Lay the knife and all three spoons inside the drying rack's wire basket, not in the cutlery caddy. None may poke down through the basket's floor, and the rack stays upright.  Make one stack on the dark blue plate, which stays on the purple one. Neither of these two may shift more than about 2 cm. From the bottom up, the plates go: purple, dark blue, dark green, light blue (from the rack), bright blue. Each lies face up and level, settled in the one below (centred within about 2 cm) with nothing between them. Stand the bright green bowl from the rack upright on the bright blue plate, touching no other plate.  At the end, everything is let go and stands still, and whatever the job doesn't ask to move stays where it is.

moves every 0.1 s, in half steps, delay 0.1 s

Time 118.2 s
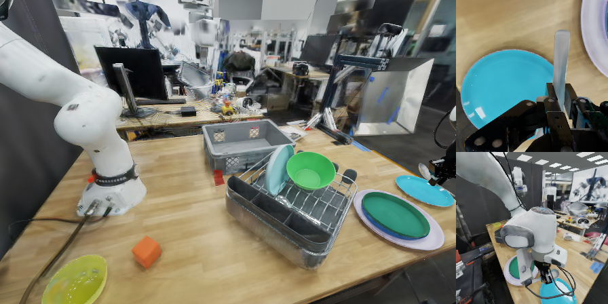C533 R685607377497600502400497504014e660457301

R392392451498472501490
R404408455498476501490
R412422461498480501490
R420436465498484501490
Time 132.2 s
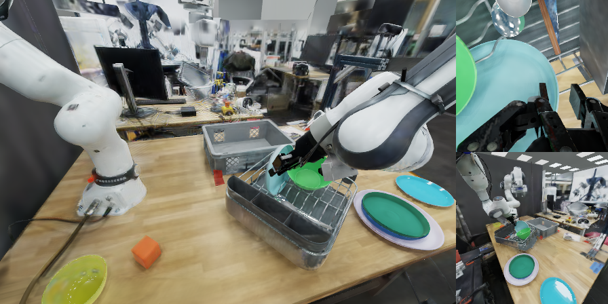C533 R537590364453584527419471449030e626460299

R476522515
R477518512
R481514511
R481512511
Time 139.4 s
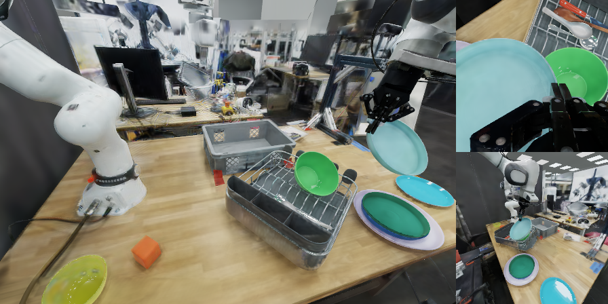C533 R603557370471592472409483539004e643445282

R552554533471522502497
R546566535471522502497
R542576534471522502497
R538578535473522501497
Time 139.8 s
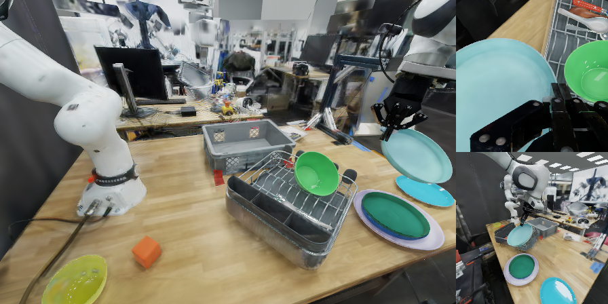C533 R615563370469587462415493552004e645449289

R529586534473522501497
R521592535473522503497
R514594535473520503497
R511600537476520504497
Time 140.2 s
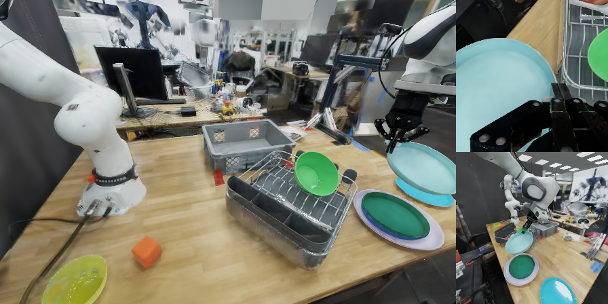C533 R623574370467582453422504562004e646455299

R508604535476522504497
R506604536476522504497
R506606534476522504497
R506608534476522504497
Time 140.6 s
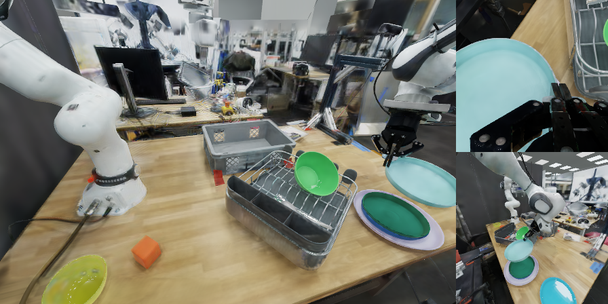C533 R628587370464576446429515569004e648464309

R504606535476522504497
R495580534483516506497
R491574535490510508497
R486566532494506508497
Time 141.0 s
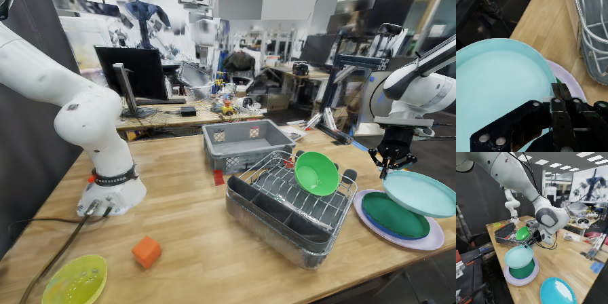C533 R631599370460570441437525573004e649475317

R485562531498506507497
R485552529499506509497
R484548527501504510497
R484546527503504509497
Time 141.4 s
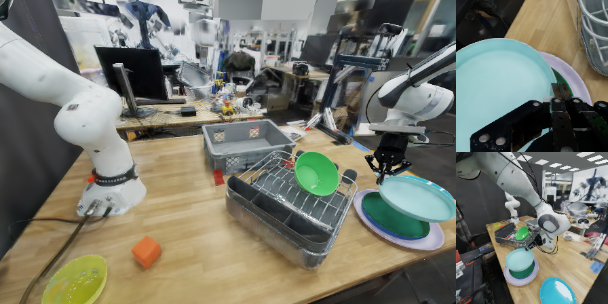C533 R632605370460569439438528573004e649480321

R482544527503504509497
R482544527503504509497
R482546527503502509497
R482546527505502509497
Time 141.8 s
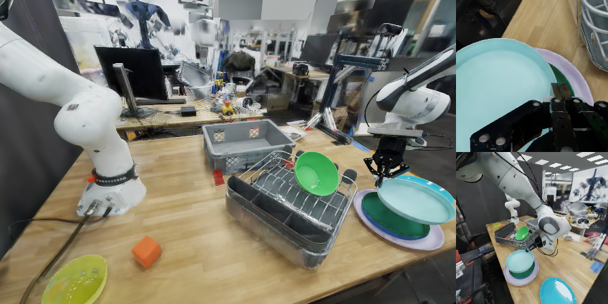C533 R632608370460568439438529573004e650482322

R481548526506504511497
R481542526506504511497
R482536527506504511497
R482532527508502510497
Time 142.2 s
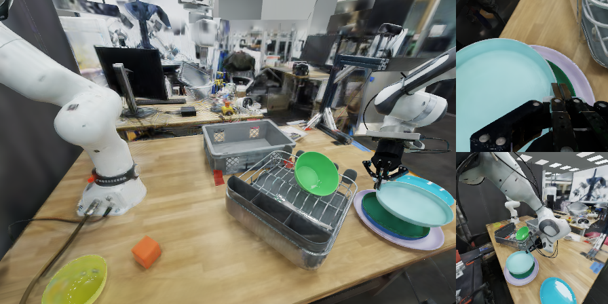C533 R632611370460568438438530573004e650484323

R480530528508502510497
R480528528508502510497
R480528526508502510497
R485526522505502509497
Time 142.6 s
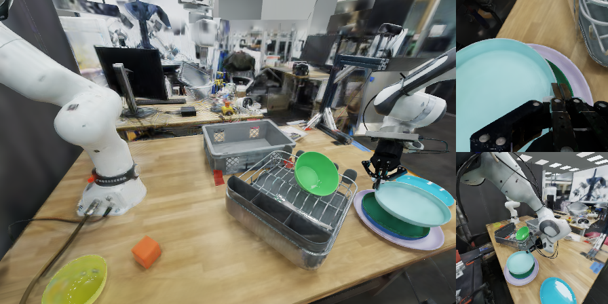C533 R631612371459568439439529574004e650485324

R488520515505500507497
R494512508502500506497
R498502505
R501496502
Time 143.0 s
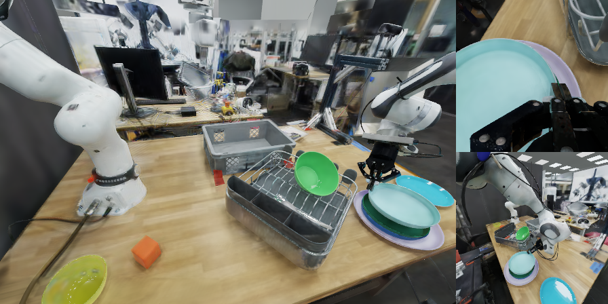C533 R630615373456568441438525574004e650489325

R500494500
R499494496
R498494494
R500494494
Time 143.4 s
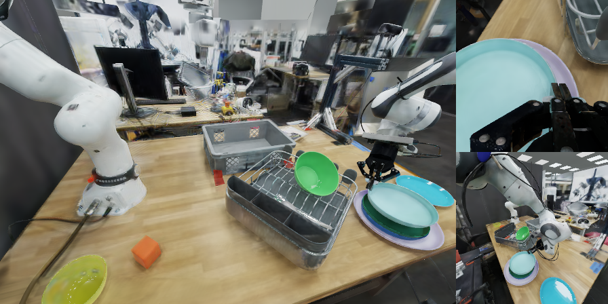C533 R630615374456568441438524575004e651489325

R500494494
R500494494
R500494494
R500494494
R500494494
R501496496
R501496496
R503498497
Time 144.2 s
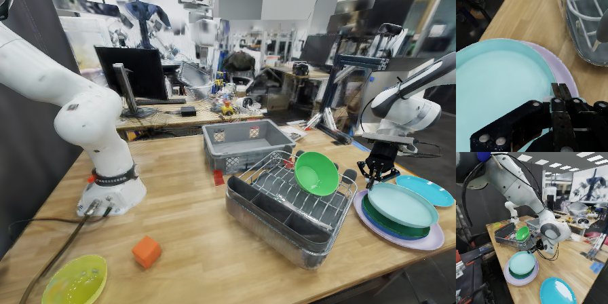C533 R629615374456567441438524574004e651489325

R503498497
hold
hold
hold
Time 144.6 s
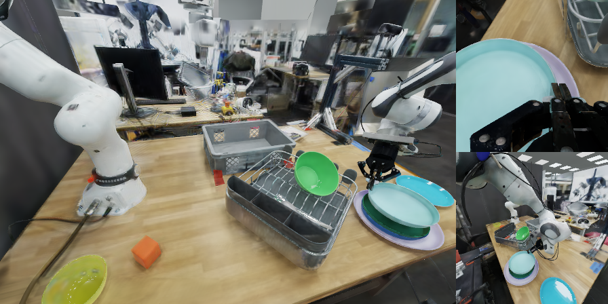C533 R629614374456567441438525574004e651488325

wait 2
R495512498
R489520493496500499497
R485524493
R483530495
R485534499
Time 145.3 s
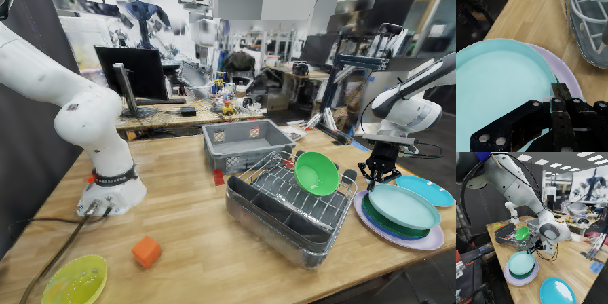C533 R629615372456567440438525574004e651489325

R486534503496500501497
R487536507
R489536510
R488536515
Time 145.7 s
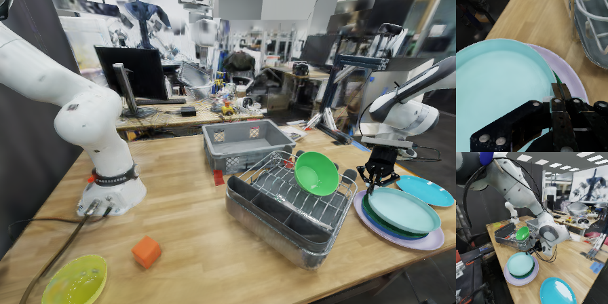C533 R628618370456565438437527573004e650490326

R489530517
R490526519
R490522519
R490518519
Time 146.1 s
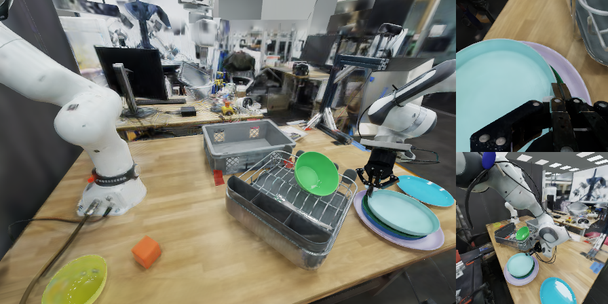C533 R628619370456565438437527573004e650492326

R490518519
R490518519
R491518516502502499514
R493514511502502499514
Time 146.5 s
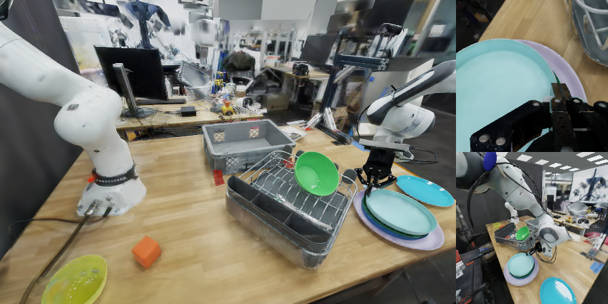C533 R628620371456565438437527573004e650493326

R496508508500502500514
R499504504
hold
hold
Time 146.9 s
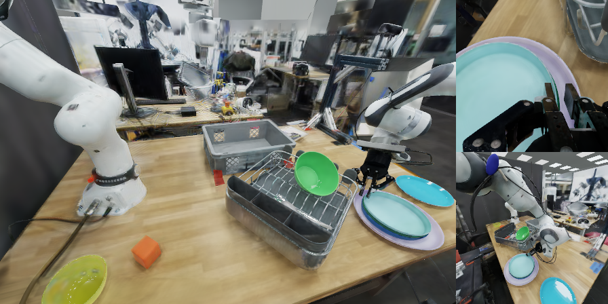C533 R627622372456565439437527573018e650495327

R501496497
R501496497
R501496497
R499496498
R499496498
R499496496
R499496498
R499496498
R501496497
R501496497
R501496497
R501496497
R501496497
R501496497
R501496497
R501498497
R501498497
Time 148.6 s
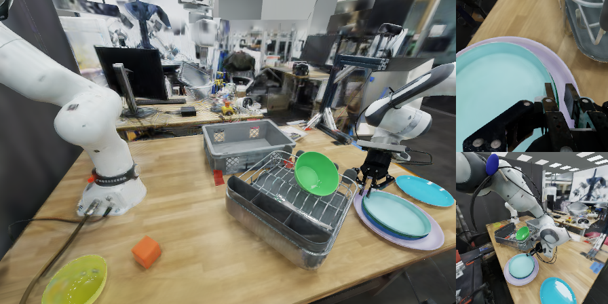C533 R627622373455565439438526574018e651495327

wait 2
R510486511
R519470525502500499500
R542452536515500499500
R559440543525500498500
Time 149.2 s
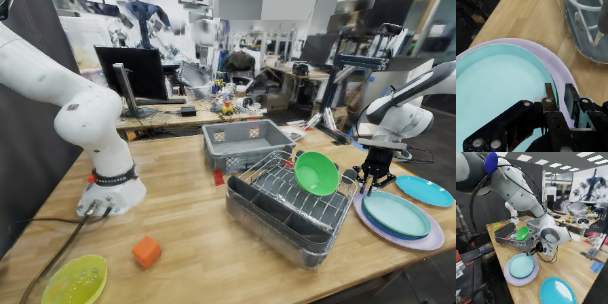C533 R628620374455565439438526574018e651493327

R590432526535500498500
R610430506544498497500
R612438486542498498500
R606446476540498499500
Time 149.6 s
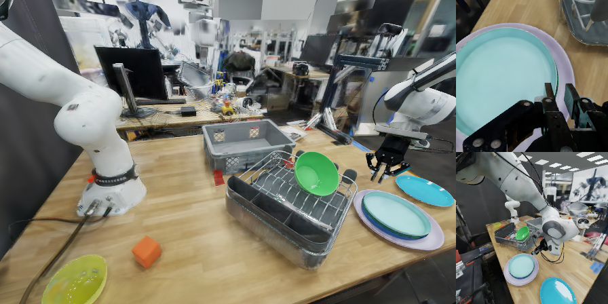C533 R640610380454574451440515579018e655483322

R591456475537496498500
R587468476535496498500
R586474478535496498500
R585480483534498499500
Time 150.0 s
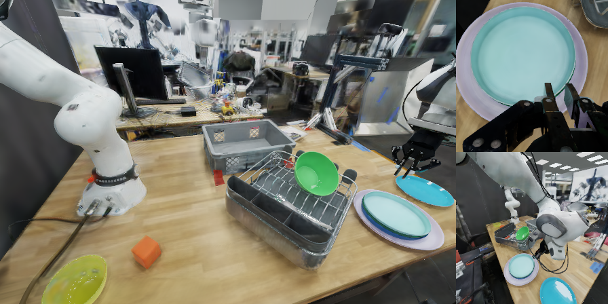C533 R653603378454580463441503581018e659471314

R590486485536498500500
R593492488540498499500
R592494489540498499500
R592498489540498499500
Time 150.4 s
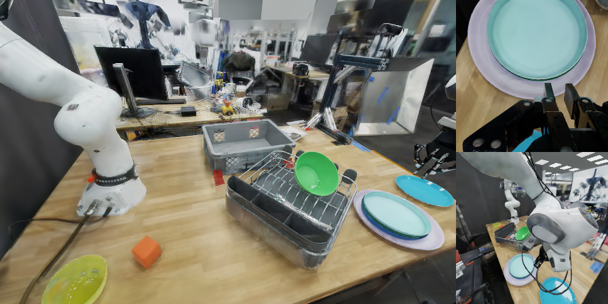C533 R669600376453586478442489581018e664463307

R594502490539498497500
R593506493539498497500
R595508492537498498500
R597510493537498496500
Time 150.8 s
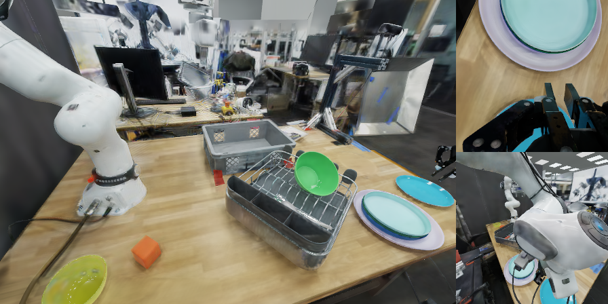C533 R682601374453588494443475579018e668460302

R598512495537498496500
R598518495537498496500
R597524498537496496500
R593528499536496494500
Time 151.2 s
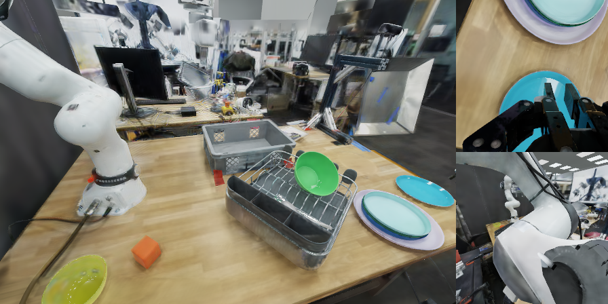C533 R696602372452587510445462574018e674459300

R590544502536498494500
R586560504536498494500
R580568504533498493500
R561560506525496493500
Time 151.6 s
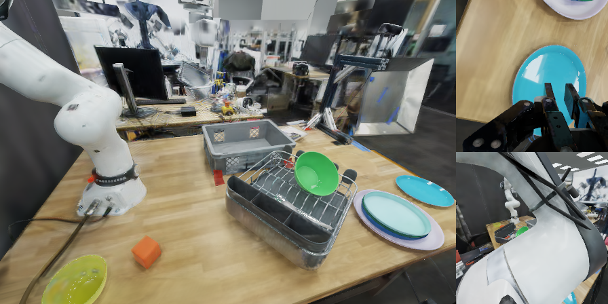C533 R708605370453584525446449567018e681461298

R553556511523496492500
R545552518521496493500
R543550519518496492500
R540550518516496492500
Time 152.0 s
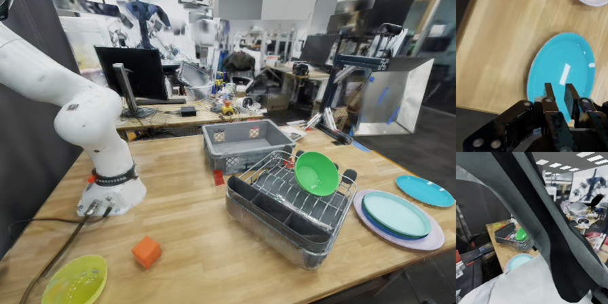C533 R714611369453581534447443562018e687465299

R539546516514496491500
R537542515512498492500
R535538515510498492500
R532536514510498492500
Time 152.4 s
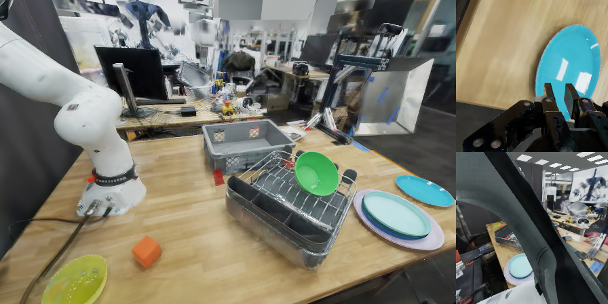C533 R716615369453580538447440559018e690468299

R532536514510496492500
R530536513510496492500
R527532512508496493500
R523526511506498494500
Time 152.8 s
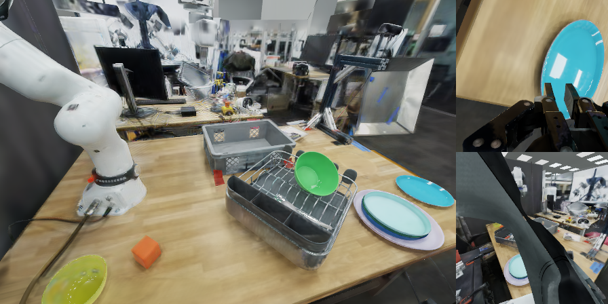C533 R718617370453578541446438557018e692470300

R521522512506498494500
R519520512504498492500
R519518512504496492500
R519520510504496492500
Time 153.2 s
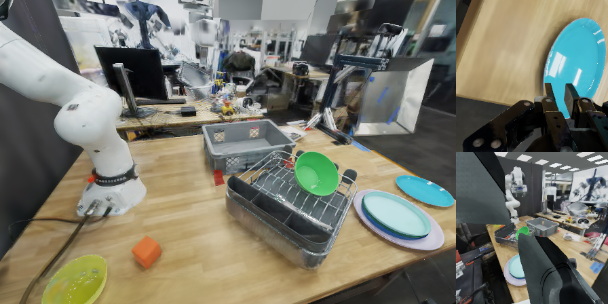C533 R719618370453578542446437557018e693471300

R516518509502498495500
R511516507
R508510504
R504504501
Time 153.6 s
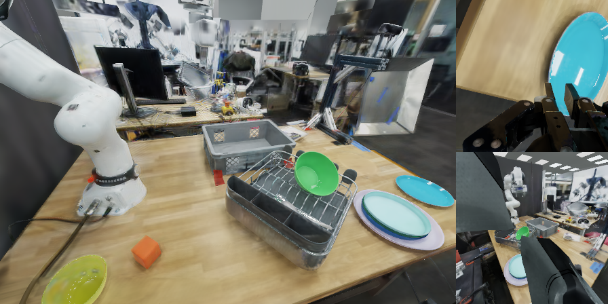C533 R721620371455579542444438555018e694473301

hold
R500496500
R497494499
R497496499
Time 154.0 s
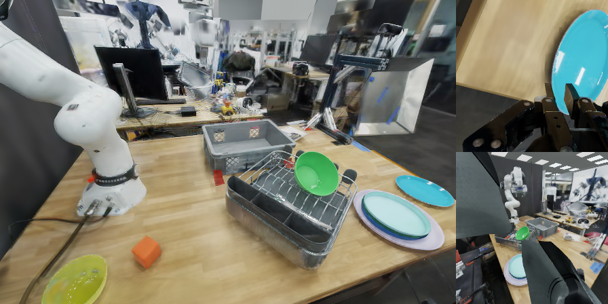C533 R721621371455579542444438555018e695473301

R497496499
R497496499
R497496499
R497496499
R499496498
R499496496
R499496496
R499496496
R499496496
R497496497
R497498497
R497498497
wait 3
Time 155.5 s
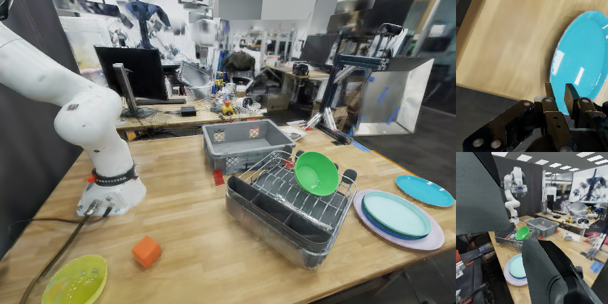C533 R721620371455579542444438555018e694473301

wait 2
R497506503
R494510506
R492512507
R491516510
R491520510
R493522509
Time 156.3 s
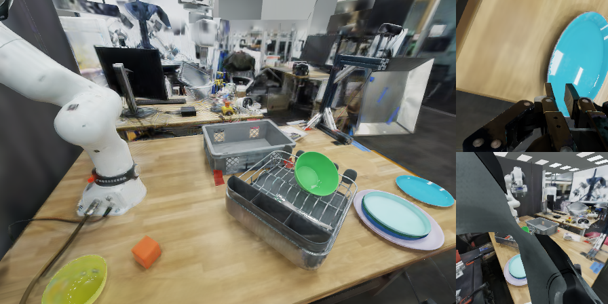C533 R720620371455578543445438555018e694473301

R493526511
R491530512
R493530511
R494532513
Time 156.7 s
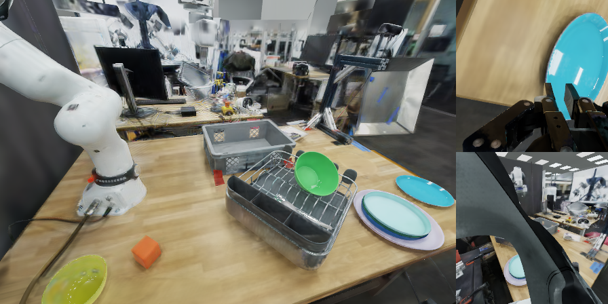C533 R718621372455578543445438556018e694473301

R495532515
R495532517
R496532518
R497534520
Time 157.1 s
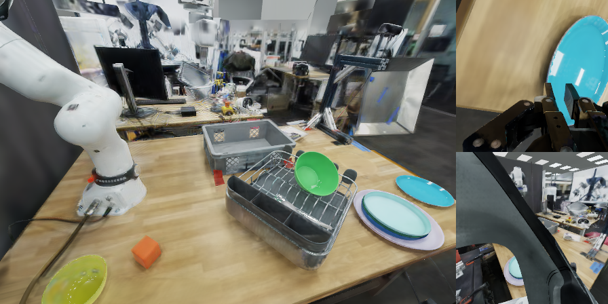C533 R717623372454578542446438556018e694474302

R498534520501496496500
R499534522501496496500
R499536522502496495500
R501534521
